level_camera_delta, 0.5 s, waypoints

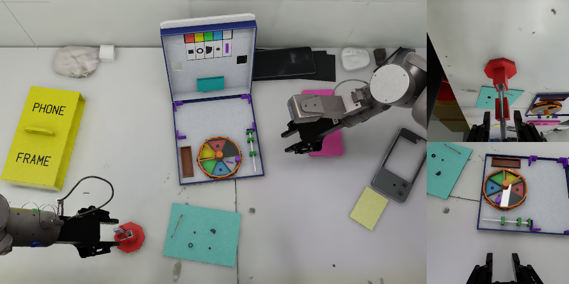R 171 786 287, -58 81 -11, -18 0 98, 27. L -192 758 87, 53 85 6, -13 1 99, 35. Camera 863, 1 94 34, 100 -1 0

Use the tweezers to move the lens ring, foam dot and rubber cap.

R500500500500500500499 L507483503497501542501
